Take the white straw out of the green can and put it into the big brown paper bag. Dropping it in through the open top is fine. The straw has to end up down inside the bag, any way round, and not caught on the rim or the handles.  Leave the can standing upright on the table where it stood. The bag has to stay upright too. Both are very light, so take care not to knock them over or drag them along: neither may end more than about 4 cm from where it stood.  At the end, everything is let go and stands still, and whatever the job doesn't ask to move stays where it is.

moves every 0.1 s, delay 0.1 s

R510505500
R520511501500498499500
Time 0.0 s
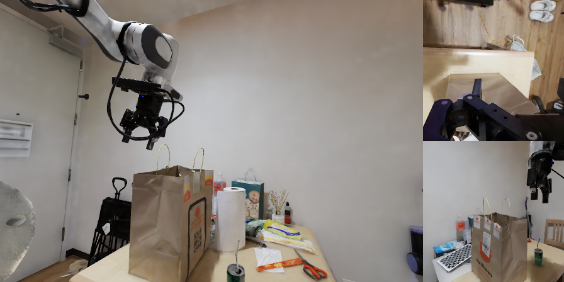C495 R443497378478597498406479528087e429436263

R533518500501497498500
R543523500501496497500
R548525499501496497500
R536518499501497498500
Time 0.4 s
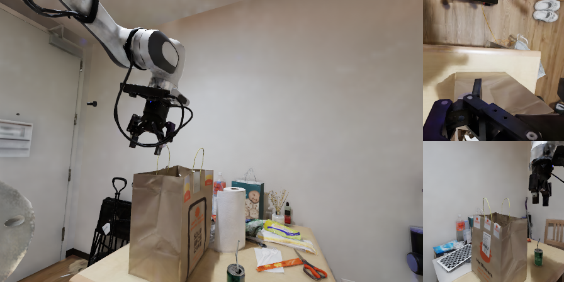C495 R450501378479598498406480526087e430435265

R535518499501497498500
R537519500501496497500
R543523499501495496500
R536519499501496497500
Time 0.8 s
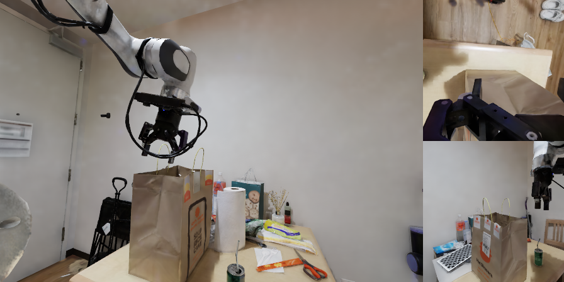C495 R460507378480598498405481524087e432435267

R538520501501496497500
R540520502501496497500
R545522503501495496500
R538518503501496497500
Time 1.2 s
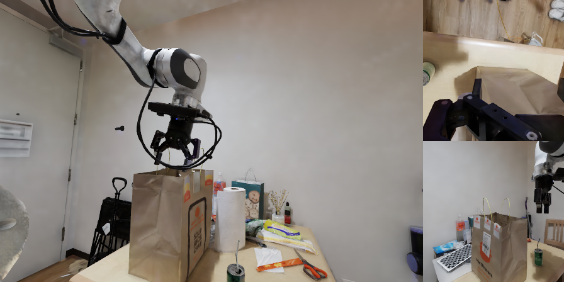C495 R470513379482598499404483521087e433434271

R538519504501496497493
R540520505501496497493
R545522506501495497494
R538517505500496497500
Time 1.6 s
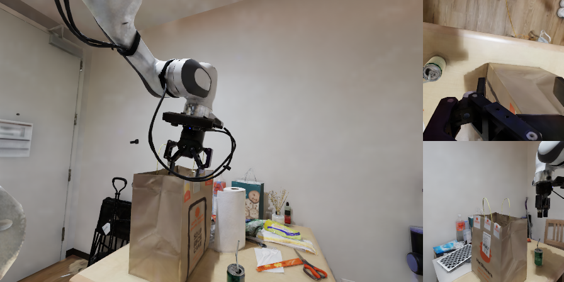C495 R480519380484599499403484518080e436433276

R539518506500496497500
R541519508500496496500
R545521509501495496500
R538517508500496497500
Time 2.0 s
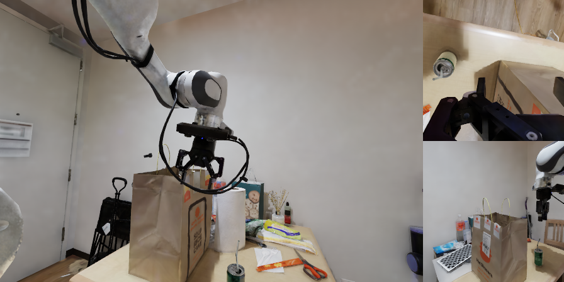C495 R490526381486599500402486515080e438433281

R539519508500496497492
R541521509500496497492
R544525510500495496494
R537520508500496497500
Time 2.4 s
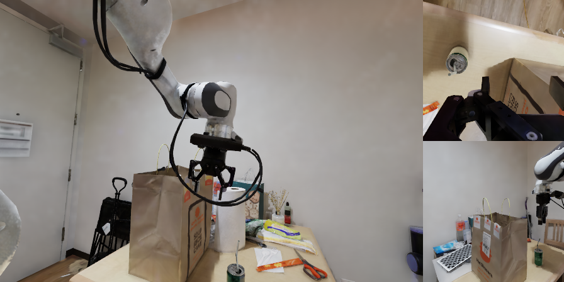C495 R499533383488599500401488512072e442433288

R537523508500496497500
R537525509500495497500
R539529510501495497500
R533523509501496498500
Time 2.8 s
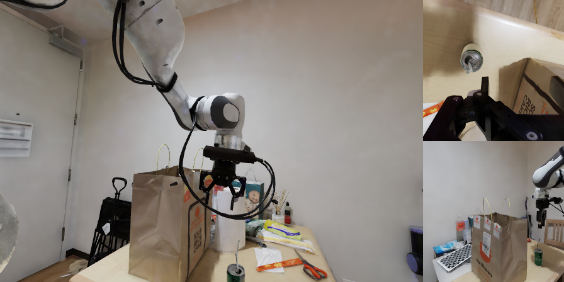C495 R508541385490600500401490508072e445434295

R531527509501497499492
R529530511501498500492
R530535512501498500494
R525528510
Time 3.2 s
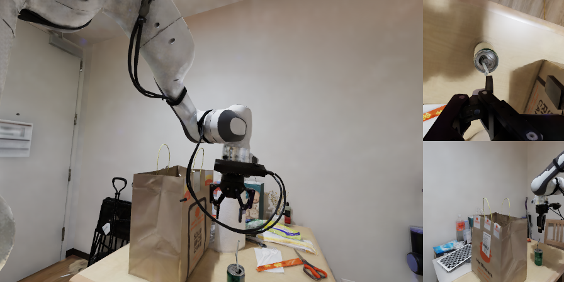C495 R516550386492600499400492506064e449437303

R523531509
R520529509
R518528509
R515522508
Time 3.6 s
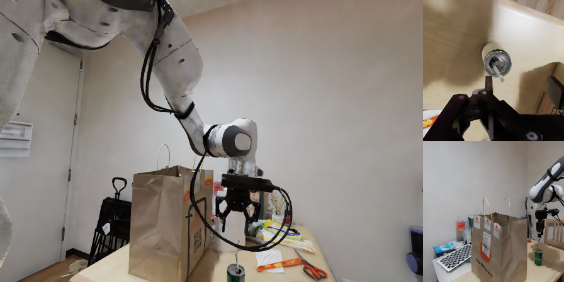C495 R520560387492600499400492505065e452439310

R512519507
R510515507
R508513506
R508511506
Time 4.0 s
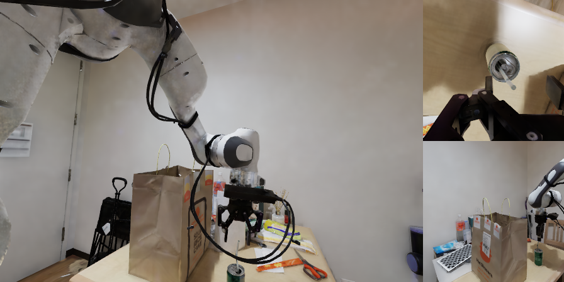C495 R522567388492600498400492505065e455442315

R507510505
R507509505
R506508505
R506508505
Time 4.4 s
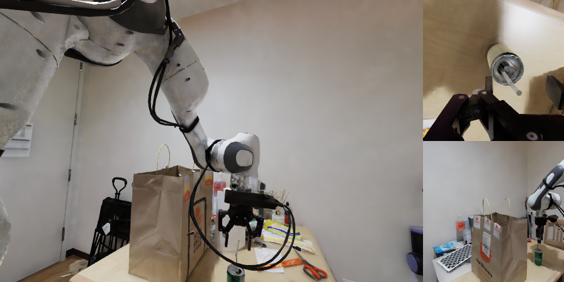C495 R523570388492600498400492505065e456443317

R506507505
R505504505
R505501505
R505499505
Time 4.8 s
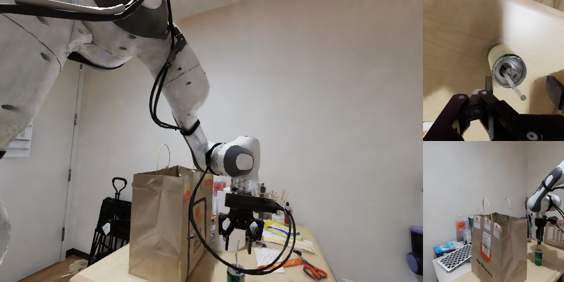C495 R523572388492600498400492505065e456444318

R504498506
R504498506
R504499505
R503500503
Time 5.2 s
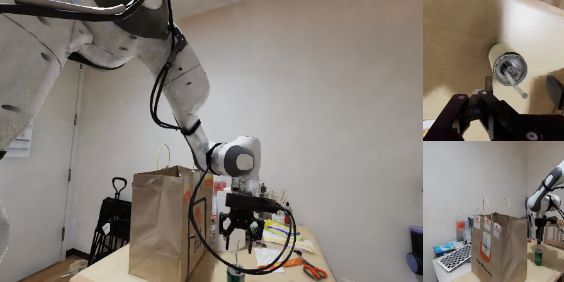C495 R523572389492600499400492505065e456444318

R502501502
hold
hold
hold
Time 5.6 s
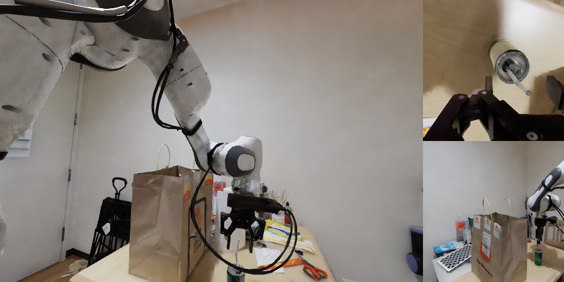C495 R524572389492600500400492504065e457444318

hold
hold
R498499500500501500478
R496499500500501499478
R496498500500501499460
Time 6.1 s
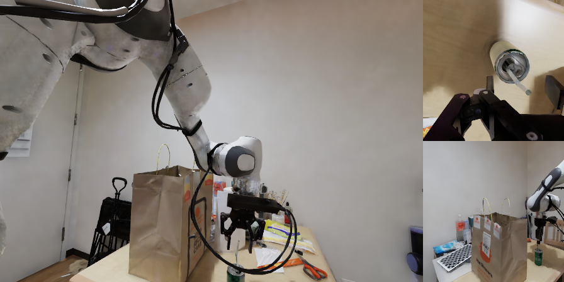C495 R524572390492600500400492504058e457444319

R496498499500501499460
R496498498500501500460
R496498498500501500467
R496498497500501500476
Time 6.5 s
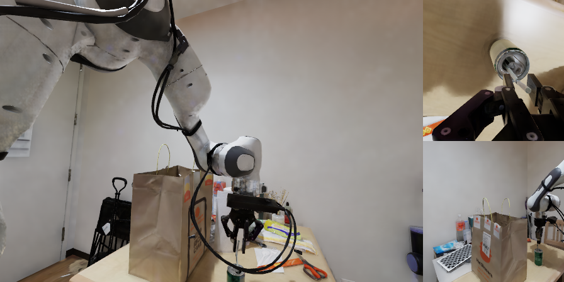C495 R524572390492600500400492504018e457444319

R496498497500501500486
R493489495498501501494
R490481492497501502494
R488468491497501502494
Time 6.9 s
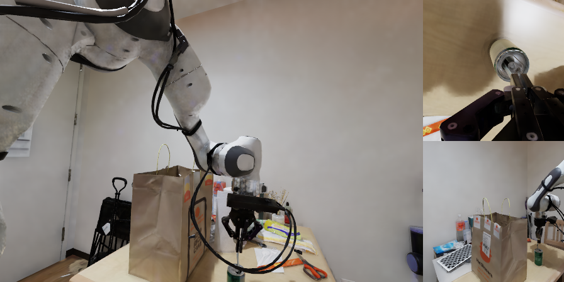C495 R524572390492600500400492504005e457444318

R489458492497500501494
R491450494
R492446495
R492443497497500500494
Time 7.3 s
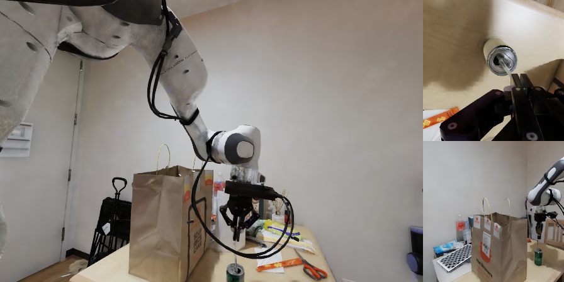C495 R521562390490600500401490504005e454441313

R492442498497501500494
R493443499496501500494
R493444500496500499494
R496461498496500499494
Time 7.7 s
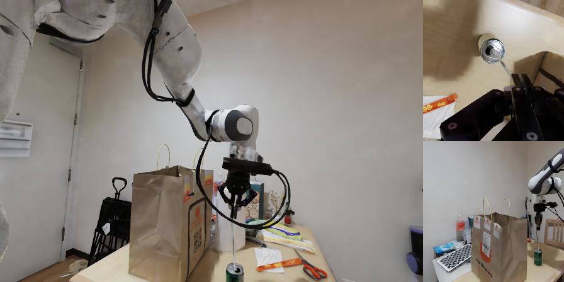C495 R519545391490599501401489505005e451438307

R498477497496500499494
R500491494496501499494
R501498494496501499494
R501500494495500499494
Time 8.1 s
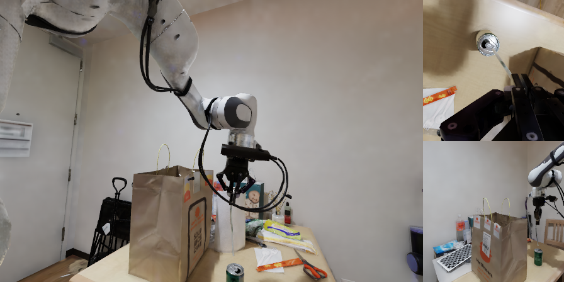C495 R518537392490599502401490504005e449437304

R501500494496500499494
R501499496497500499494
R501498498
R502498499
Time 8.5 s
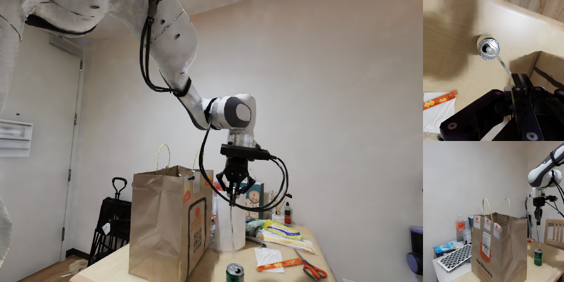C495 R518538390490600499401491505005e449437304

R502499500
hold
hold
hold
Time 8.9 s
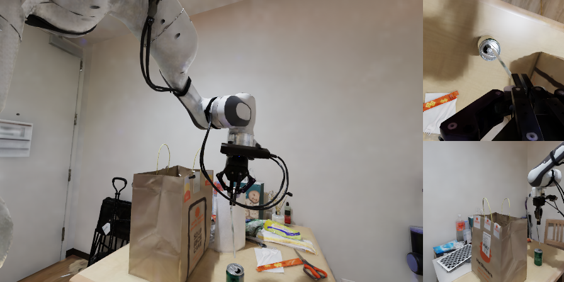C495 R518537390491600498401491505005e449437304

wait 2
R498490499501500500494
R495478498503500500494
R489457495507501499494
R483440492511501498494
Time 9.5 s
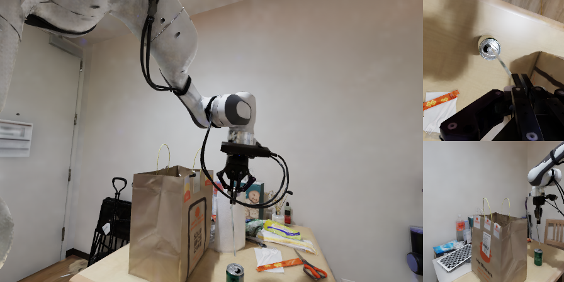C495 R518535391491600499401491505005e449436302

R475427489515502497494
R468421487517502497494
R461424485517502497494
R455428485517502497494
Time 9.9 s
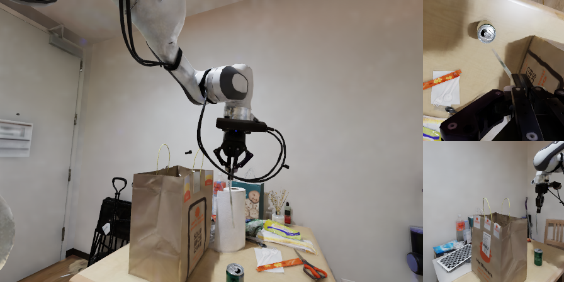C495 R515514390494599512400494506005e443434290

R450434488517501497494
R446437491517501497494
R441442494517501498494
R437446497517501498494
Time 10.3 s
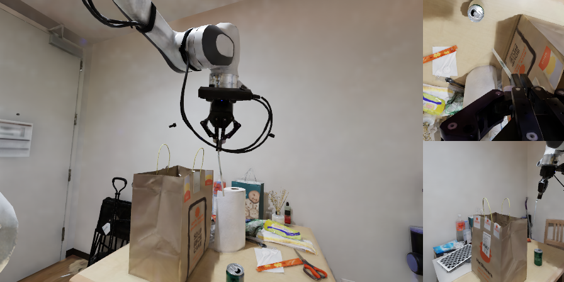C495 R504492388498596527400496506005e436434272

R431453503517501498494
R428459507518502498494
R433473512517502498494
R440486515515502498494
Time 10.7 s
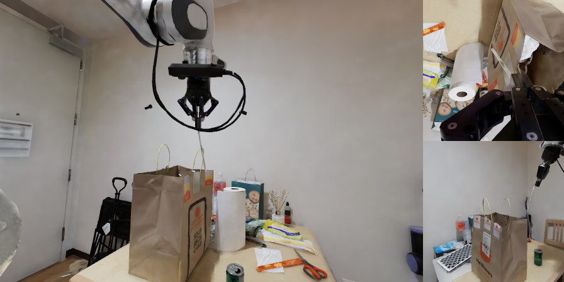C495 R486475389501591541400498507005e429437259

R446495516514502498494
R461501513511501499494
R465510516511501499494
R467516520511501499494
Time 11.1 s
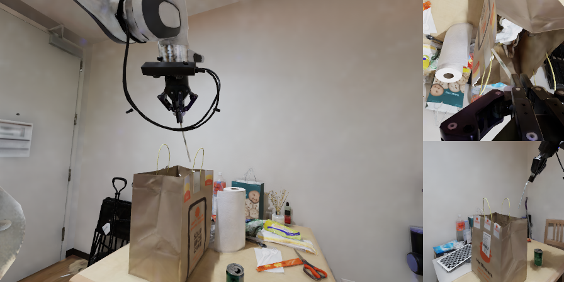C495 R471472394503586551400499508006e425440252

R464522524512502498494
R470520518510502499494
R475525518510502498494
R481529519511501498494
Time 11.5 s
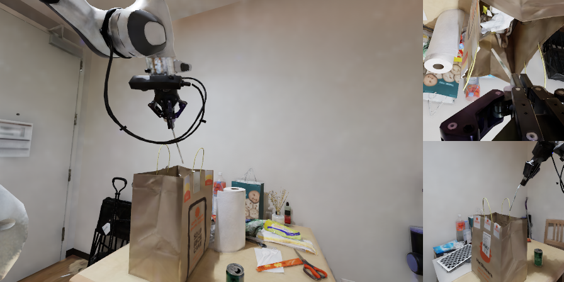C495 R462476401505582558400500508006e424441251

R482535523512502498494
R486531517509501499494
R490534518509502499494
R495536521510502499494
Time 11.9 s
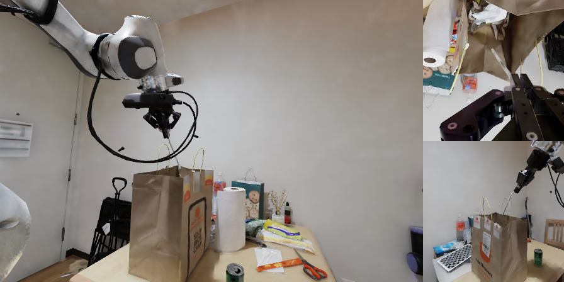C495 R458484407507576564400501509006e424440252

R497541524511502498494
R498535519509502499494
R500537518509501498494
R503537519510501498494
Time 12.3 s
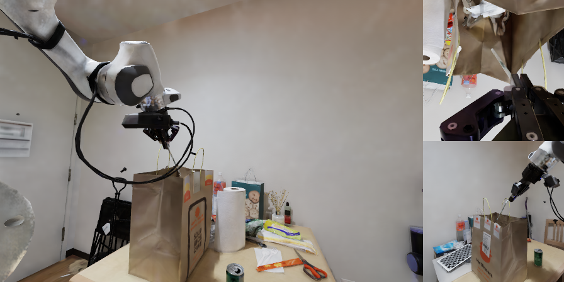C495 R456494414508571570401501510006e426438257

R504531515508501498494
R507535515508501497494
R511536517509501497494
R513536516509501497494
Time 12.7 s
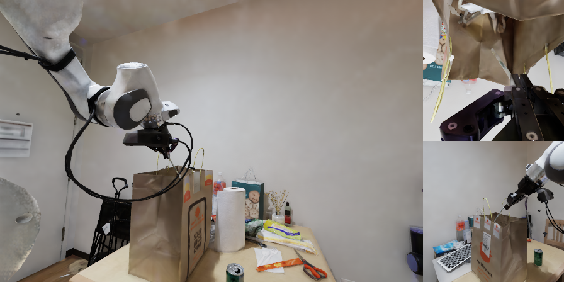C495 R456503420509565575401501512006e430435265

R514536514508501496494
R512525508506501496530
R509514503504501497530
R507505498503500497529
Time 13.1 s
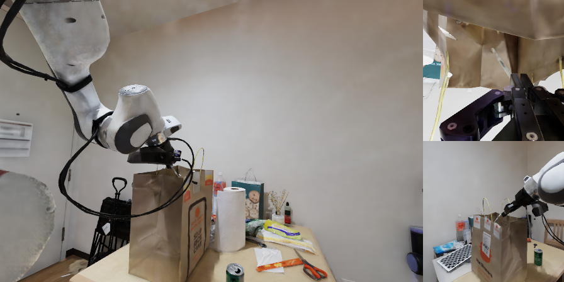C495 R458513425510560579401501512011e436433276

R506499496502500497519
R506497495502500497510
R506497495502501498500
R505498495
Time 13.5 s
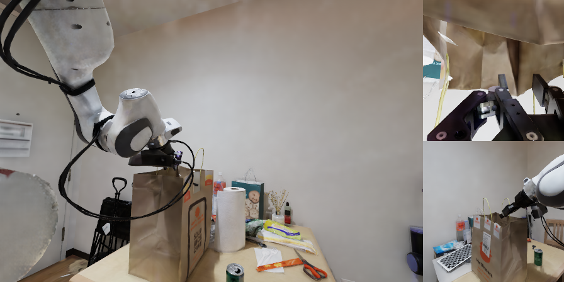C495 R459513426511559580401501512036e438433278

R503500494
R501501495
R499500495
R499499497
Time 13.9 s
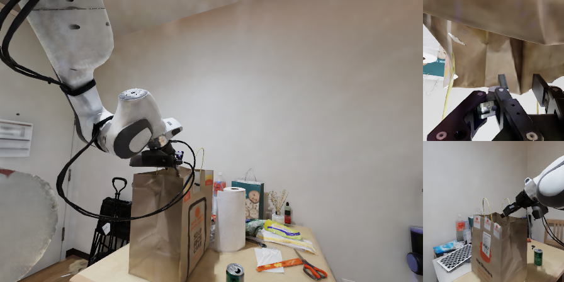C495 R460513425512558580401502513036e438433277

R499499498
hold
R497491494495501501500
R496483489490503503500
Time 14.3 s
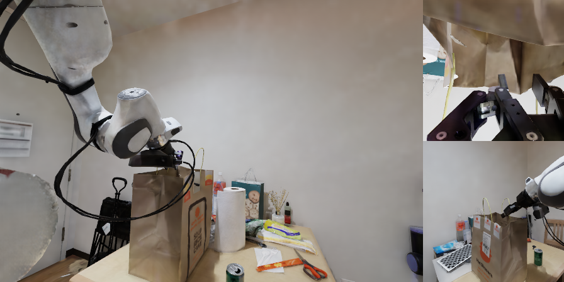C495 R460513424512558580401502513036e436433275

R494470483483505504500
R495458479480508506500
R496452476478510507513
R498450474476511506513
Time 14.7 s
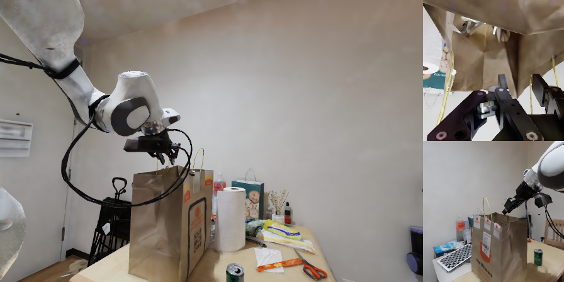C495 R457506419511570570401501515036e424435268

R501451475476511506530
R503452478475512506521
R505453481475512507539
R506453484474512507530
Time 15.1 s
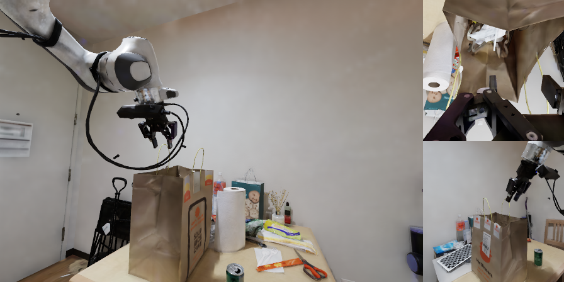C495 R454492410511585551403499523061e415438263

R509467493481510504521
R512480502488508502512
R513494507493506501500
R513500506495506500500
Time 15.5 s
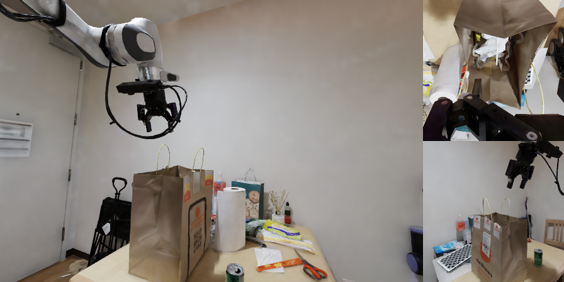C495 R452482406509593536404499528087e415437266

R512500504496505500500
R512498503497505499500
R510497503498504499500
R506498503498503500500
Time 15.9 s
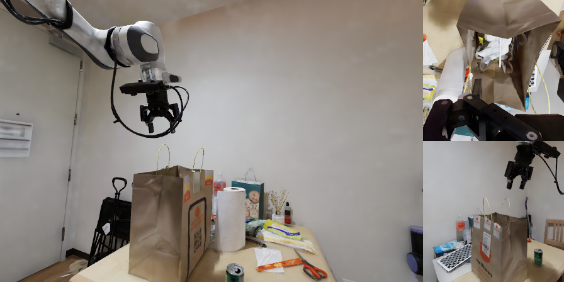C495 R454483407510594534405499530087e417436269

R503499502
hold
hold
hold
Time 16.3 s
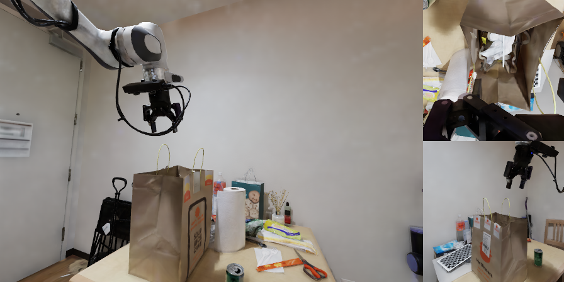C495 R456482408511594532405500533087e418436271

R499500498
R499500498
R499500498
R499500498
R499500498
R499500498
R500500498
hold
hold
hold
R500502499
R500502499
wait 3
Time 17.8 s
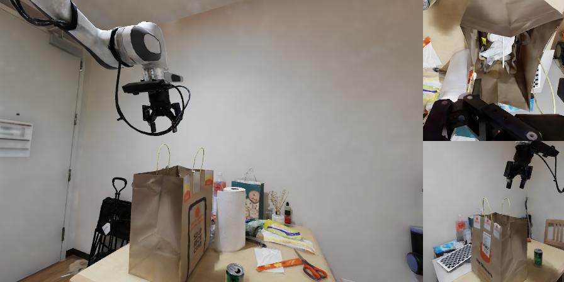C495 R456482407511594532405500533087e418436271

hold
hold
hold
hold
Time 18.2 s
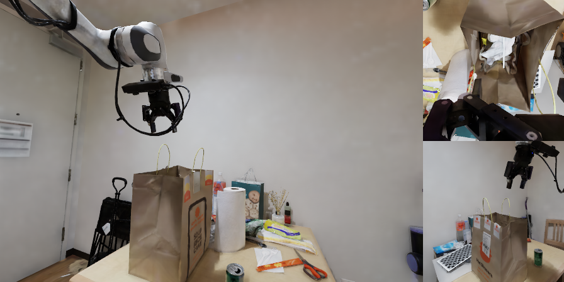C495 R456482407511594532405500533087e417436271

hold
hold
hold
hold
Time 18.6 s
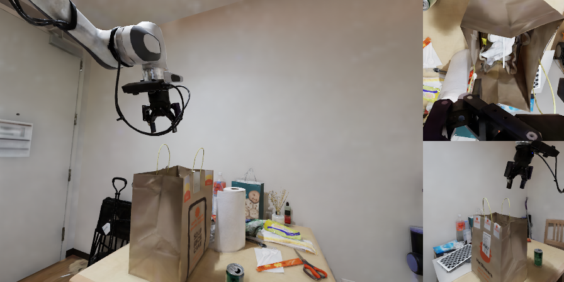C495 R456482407511594532405500533087e417436271

hold
hold
hold
hold
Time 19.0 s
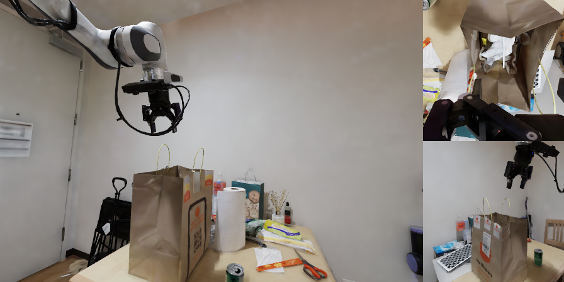C495 R456482407511594532405500533087e417436271

done
